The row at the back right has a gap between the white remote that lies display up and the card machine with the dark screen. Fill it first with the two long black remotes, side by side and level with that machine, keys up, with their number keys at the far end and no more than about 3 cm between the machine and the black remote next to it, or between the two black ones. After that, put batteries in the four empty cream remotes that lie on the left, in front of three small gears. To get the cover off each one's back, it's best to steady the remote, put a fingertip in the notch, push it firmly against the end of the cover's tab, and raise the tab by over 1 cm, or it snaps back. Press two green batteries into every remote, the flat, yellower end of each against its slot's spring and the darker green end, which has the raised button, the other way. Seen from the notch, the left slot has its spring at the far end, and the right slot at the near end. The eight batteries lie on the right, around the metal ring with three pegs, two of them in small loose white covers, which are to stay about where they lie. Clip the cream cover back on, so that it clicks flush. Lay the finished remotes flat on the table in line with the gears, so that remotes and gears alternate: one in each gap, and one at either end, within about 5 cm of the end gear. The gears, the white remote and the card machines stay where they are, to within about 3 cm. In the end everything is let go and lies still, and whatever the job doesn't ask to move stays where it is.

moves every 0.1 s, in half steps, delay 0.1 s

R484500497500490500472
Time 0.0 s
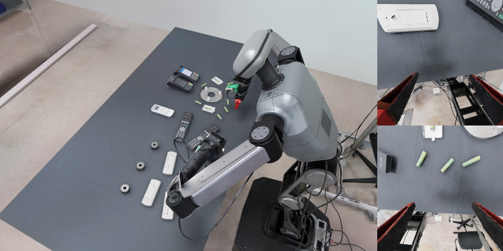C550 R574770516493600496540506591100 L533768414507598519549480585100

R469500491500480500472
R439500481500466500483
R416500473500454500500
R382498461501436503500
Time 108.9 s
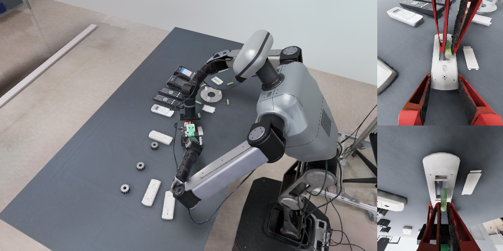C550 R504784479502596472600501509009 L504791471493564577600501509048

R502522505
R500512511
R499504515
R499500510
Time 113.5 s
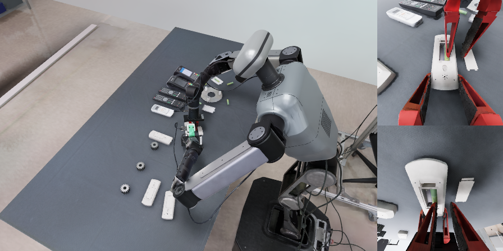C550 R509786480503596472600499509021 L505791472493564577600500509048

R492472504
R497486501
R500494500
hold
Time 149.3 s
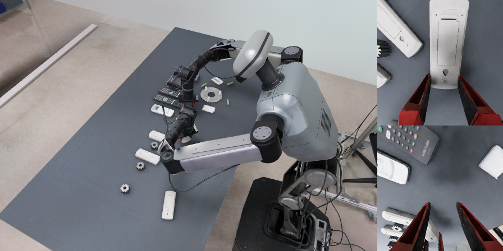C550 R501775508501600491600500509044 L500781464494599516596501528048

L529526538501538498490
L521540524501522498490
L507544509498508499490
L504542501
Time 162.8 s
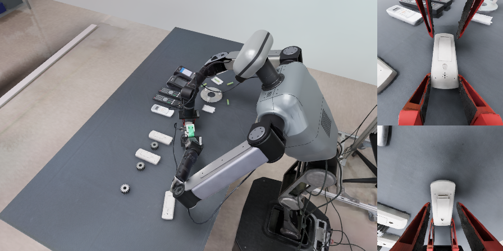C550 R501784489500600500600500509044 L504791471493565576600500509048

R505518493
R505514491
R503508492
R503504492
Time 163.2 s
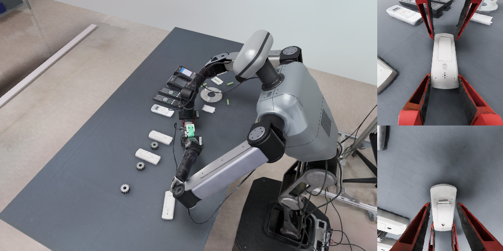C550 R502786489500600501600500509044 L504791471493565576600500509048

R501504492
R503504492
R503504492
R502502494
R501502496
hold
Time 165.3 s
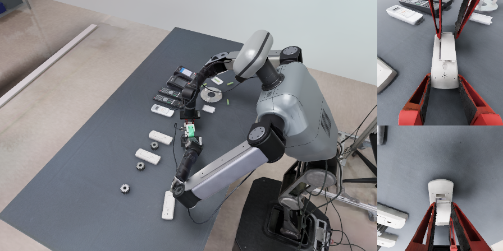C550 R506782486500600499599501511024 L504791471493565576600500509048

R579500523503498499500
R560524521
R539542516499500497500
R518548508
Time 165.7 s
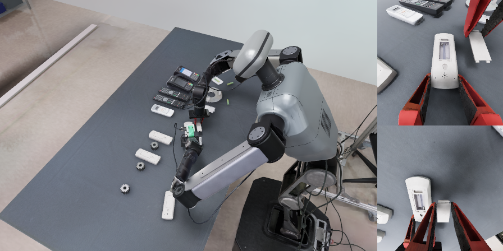C550 R516784489499600500599501513024 L504791471493565576600500509048

R509546503
R504536501
R504526499
R504514501
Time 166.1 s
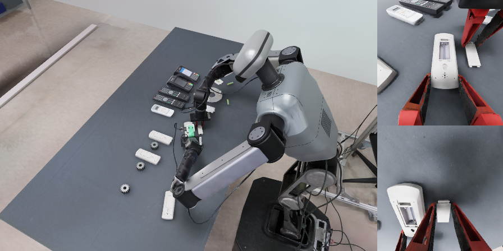C550 R517791489500600500599500512024 L504791471493565576600500509048

R501506503
hold
hold
hold
R499500502500500500514
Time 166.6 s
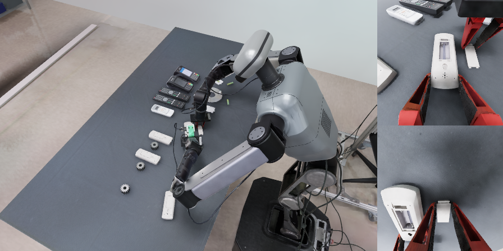C550 R518792489500600499599500512024 L504791471493565576600500509048

R499500502500500500510
R499500502500500500506
hold
hold
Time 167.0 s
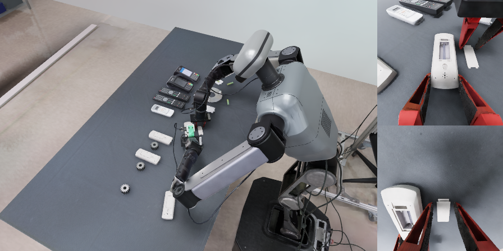C550 R518792489500600499599500512034 L504791471493565576600500509048

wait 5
R501488503502500501486
R503474503502500501486
R502442507500498500492
R498416512500496500500
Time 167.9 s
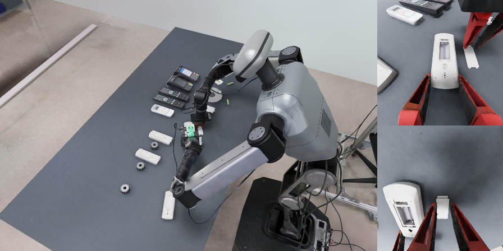C550 R519788488501600498599499513021 L504791471493565576600500509048

R497426563503466503500
R502446604502436505500
R511476644504428501500
R518492661504428501500
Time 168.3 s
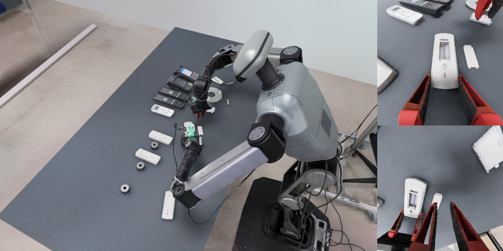C550 R519778502500600499584501554021 L504791471493565576600500509048

R522500662502428501500
R524500663503426499500
R524500663503426499500
R523498658502426501500
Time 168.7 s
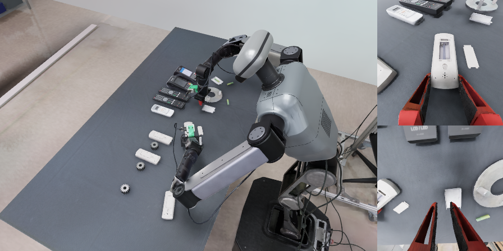C550 R523778530500600499537501593021 L504791471493565576600500509048

R526498657502426501500
R526498655502426501500
R526498651502428501500
R526498645502430501500
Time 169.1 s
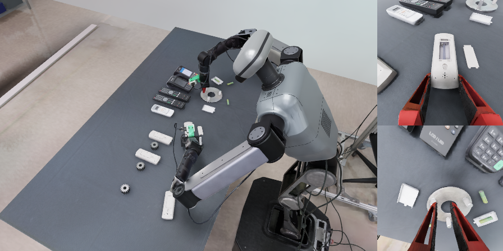C550 R527779558500600499476501597021 L504791471493565576600500509048

R523498629502438501500
R520498613502446501500
R513512579500460500500
R509524552500474500500
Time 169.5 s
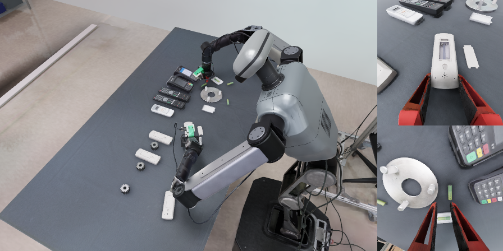C550 R530779580499600500438500579021 L504791471493565576600500509048

R507528523501488498500
R507528505
R499518496
R498508495
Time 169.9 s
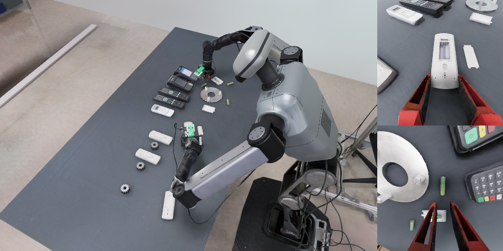C550 R531783583500600500435500576021 L504791471493565576600500509048

R499504497
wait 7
R497508497500502500500
R493514495
R492526493500504500500
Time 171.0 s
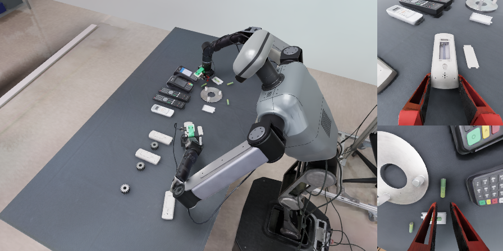C550 R531784583500600500435500576021 L504791471493565576600500509048

R493534491
R496532492
R500528494
R501520498
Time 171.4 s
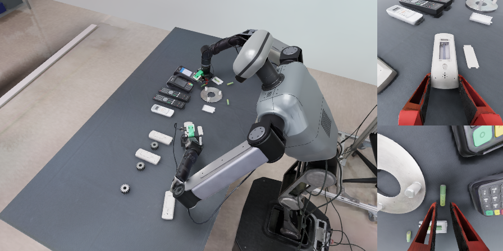C550 R529790582500600500436500577021 L504791471493565576600500509048

R503518499
R503510499
R503504499
hold
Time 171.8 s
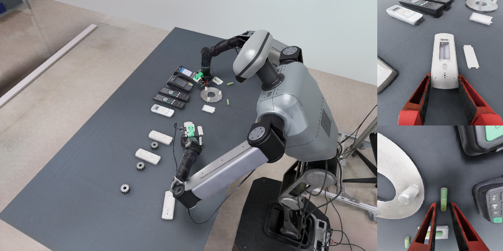C550 R530792582500600500436500577021 L504791471493565576600500509048

hold
R500500500500500500484
R500500500500500500484
R500500500500500500493
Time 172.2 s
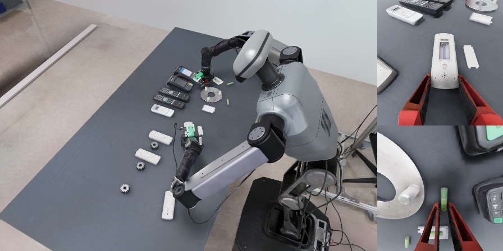C550 R530792582500600500436500577009 L504791471493565576600500509048

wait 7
R500486500
R502472501500502500491
R501444498500504500491
R499418497500508500491
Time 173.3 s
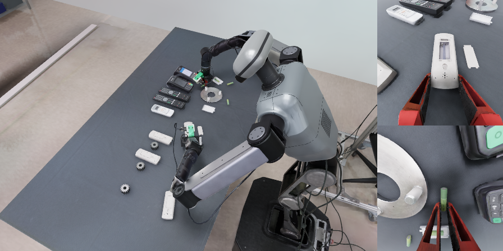C550 R530789580501600500436501577009 L504791471493565576600500509048

R485426459503534499491
R469446417505558498491
R461472381505562493491
R458488360503564492491
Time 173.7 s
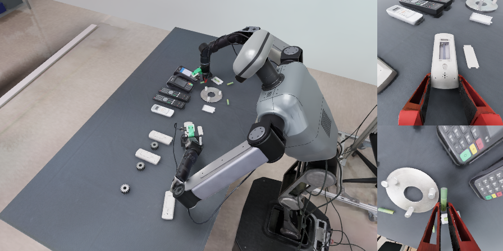C550 R528779568505600501471500596009 L504791471493565576600500509048

R457494356501566492491
R458494354499566491491
R461496355497568490491
R462496353495568490491
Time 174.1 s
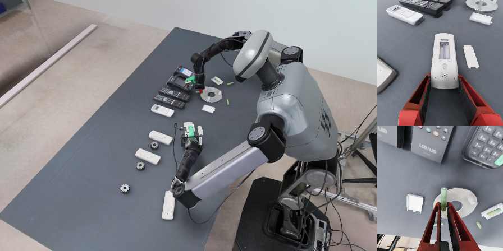C550 R520779542511599497525500597009 L504791471493565576600500509048

R462496353495566490491
R462496353493568491491
R462498353492568493491
R464498354492568493491
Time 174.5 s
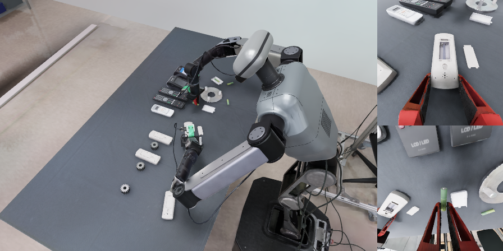C550 R513778516513598487572500570009 L504791471493565576600500509048

R469498358489566494491
R470498360489564496491
R474498379491556497491
R479500391492548499491
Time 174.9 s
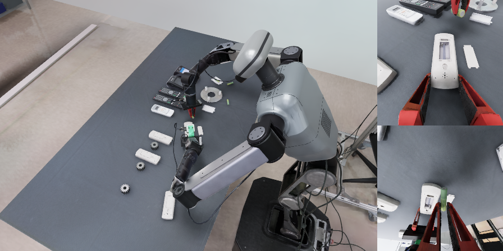C550 R506778492507597476596500527009 L504791471493565576600500509048

R485512421494534500491
R492524444496520501491
R497528472498510499491
R501524490
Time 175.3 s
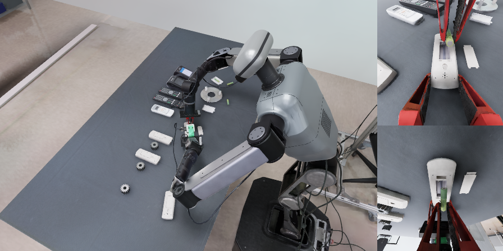C550 R504781480502596473600501510009 L504791471493565576600500509048

R503514499
R499506502
hold
hold
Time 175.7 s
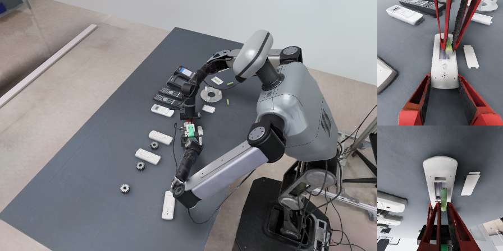C550 R504783480502596473600500509009 L504791471493565576600500509048

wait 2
R501506498
R502514494
R501520496
R503522499
R501514509
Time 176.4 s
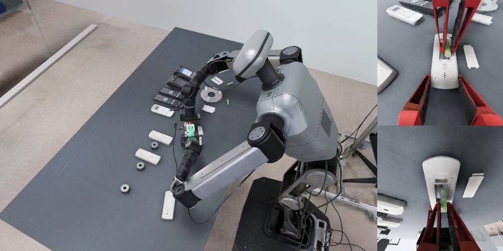C550 R504786479502596473600501509009 L504791471493565576600500509048

R499504515
R500500513
R499500508
R501500504
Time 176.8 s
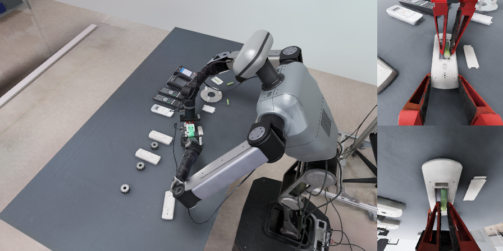C550 R504786480502596473600501510009 L504791471493565576600500509048

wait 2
R501498504
hold
R501500503498500499514
R500500500498500499513
R500500500500500500510
hold
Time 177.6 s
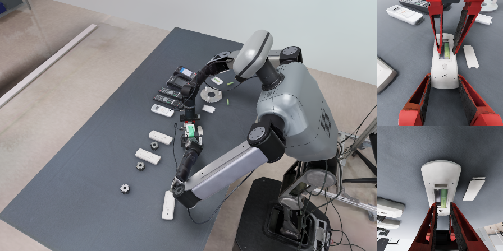C550 R504786480502596472600500510021 L504791471493565576600500509048

hold
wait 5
R503492499
R506482500
R518486502
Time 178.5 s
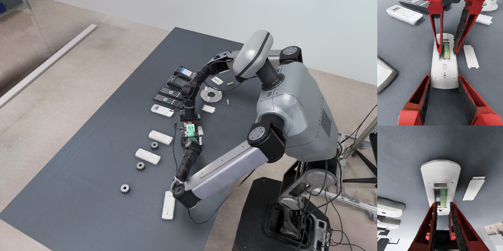C550 R505785480502596472600501510021 L504791471493565576600500509048

R528496504
R524514504
R518528504
R519534500
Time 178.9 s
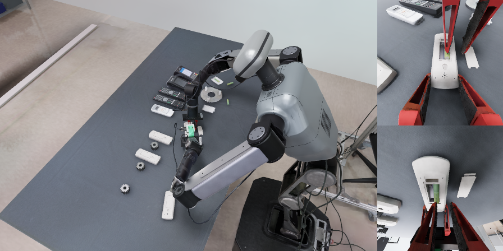C550 R508786480501596472600501510021 L504791471493565576600500509048

R523534495
R530542493
R536550494500502494500
R541552493499502491500
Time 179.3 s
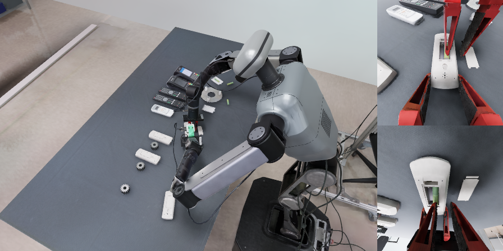C550 R508787479498596473599505511021 L504791471493565576600500509048

R543552492499502491500
R541548493499502491500
R541548493498502489500
R541548493498502487500
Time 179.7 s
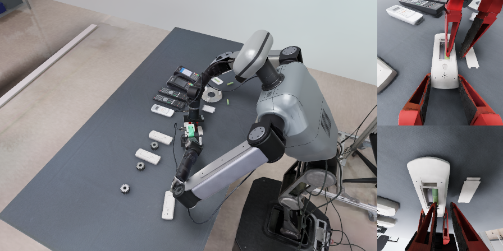C550 R508788479497596473599506511021 L504791471493565576600500509048

R541548493498504487500
R541546493498504487500
R540548495498502487500
R541548493498502487500
R541548493500504487500
R541548493500504489500
R535538495500502487500
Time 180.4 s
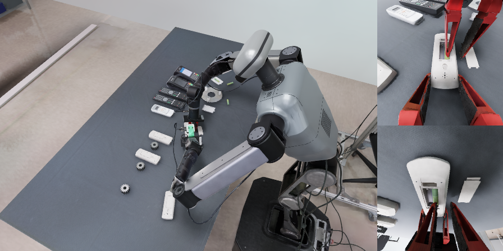C550 R508788479497596472599506510021 L504791471493565576600500509048

R528528497500500487500
R519512500500502487500
R507496505501502490500
R503480503501502492500
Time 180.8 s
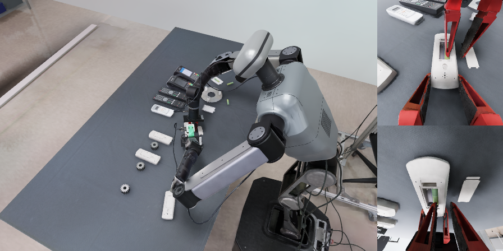C550 R508787479500596472599502510021 L504791471493565576600500509048

R497466503
R494468504
R492474506
R499486504
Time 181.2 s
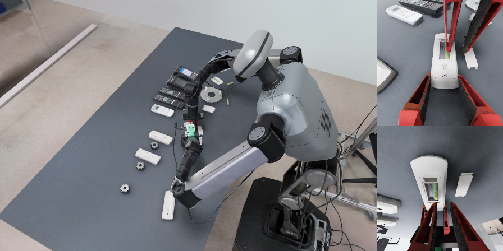C550 R508783480502596472600500509021 L504791471493565576600500509048

R501494503
R501498504
hold
hold
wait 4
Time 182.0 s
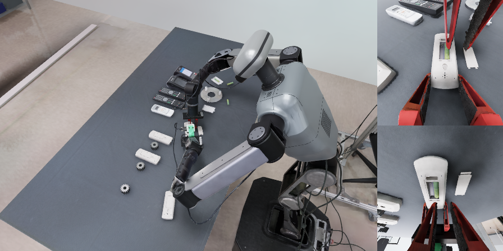C550 R508782480503596472600500509021 L504791471493565576600500509048

hold
R499490508
R499482516
R510470546
R523464567
R556478596506506502500
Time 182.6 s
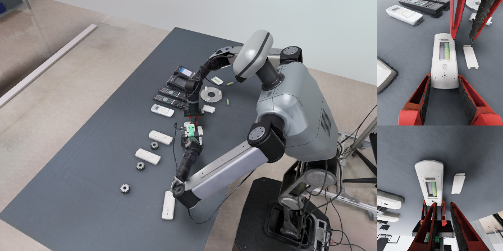C550 R511777485503596471599500511021 L504791471493565576600500509048

R585496610508510501500
R604508616508510501500
R611514619507510498500
R614514618507510498500
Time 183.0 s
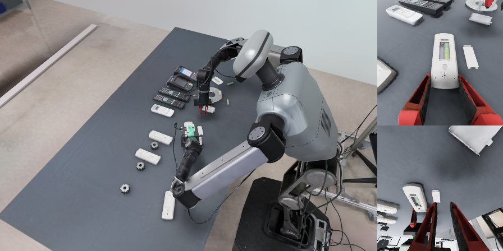C550 R527776503501597475600501507021 L504791471493565576600500509048

R614512616507512498500
R613512613507512498500
R612512611506512500500
R601510601506510500500
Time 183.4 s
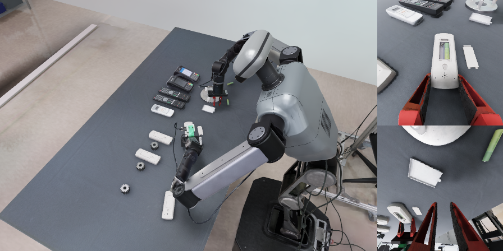C550 R547777522500598479600501504021 L504791471493565576600500509048

R594510590505510498500
R569520569505510498500
R552530552504508499500
R528532524
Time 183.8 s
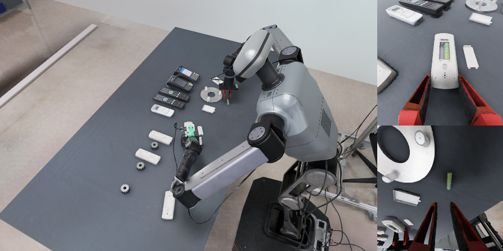C550 R561780536499598483600501499021 L504791471493565576600500509048

R514530507
R504518499
R501510496
R497504497
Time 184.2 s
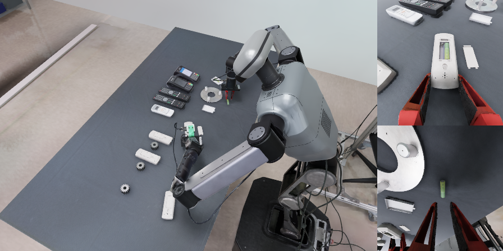C550 R563783537500599483600500498021 L504791471493565576600500509048

R497504497
R497504497
R499504497
hold
hold
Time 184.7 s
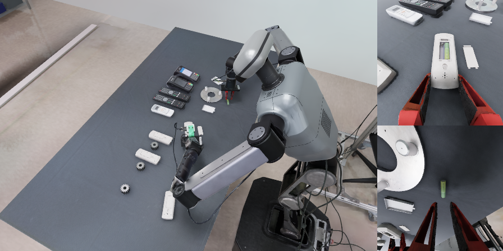C550 R562783537499599483600500498021 L504791471493565576600500509048

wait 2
R500504511
R503510522499498497500
R506518536499498497500
R506526542499498497500
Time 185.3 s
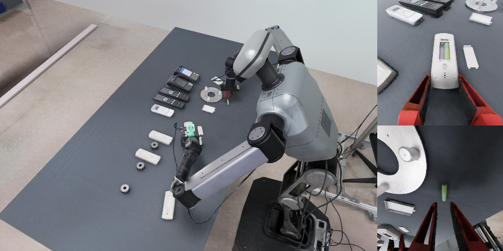C550 R562785540499598482600501501021 L504791471493565576600500509048

R505528529501498498500
R504528512
R503524499
R503520499
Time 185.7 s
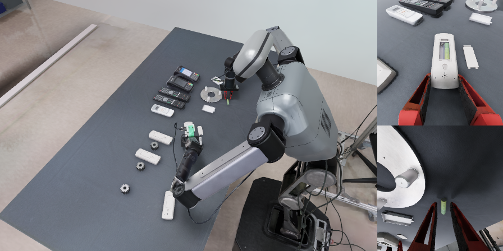C550 R562790545500599483600500501021 L504791471493565576600500509048

R501512496
R501506498
hold
hold
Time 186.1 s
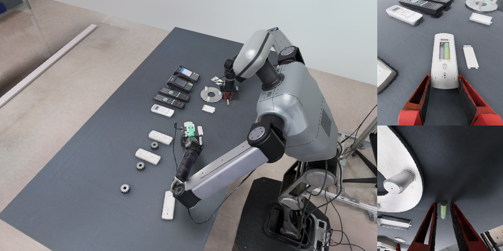C550 R563792544501598483600499501021 L504791471493565576600500509048

R500500500499500502484
R500500500499500502484
R502500501500500500492
hold
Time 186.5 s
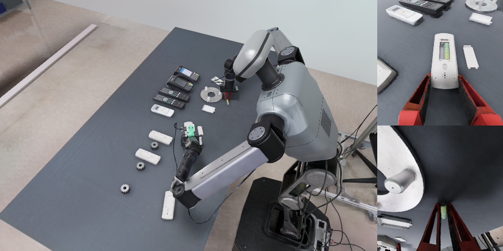C550 R562792544500598482600500501010 L504791471493565576600500509048

hold
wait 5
R502486501
R504472501
R497440497
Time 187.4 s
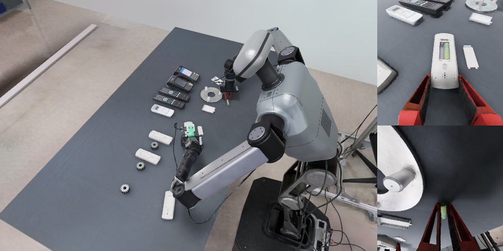C550 R563790543501598482600500502010 L504791471493565576600500509048

R486414497
R442428465508500503491
R406454436513498505491
R379478399511488506491
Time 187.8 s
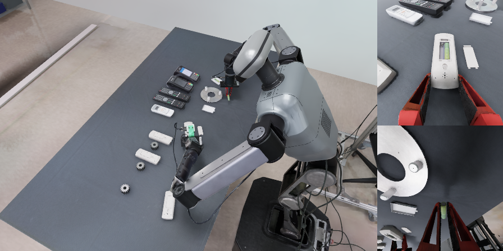C550 R558779540502599487600497497009 L504791471493565576600500509048

R371488383509486505491
R373492384511488506491
R376492383511488506491
R377492379509488505491
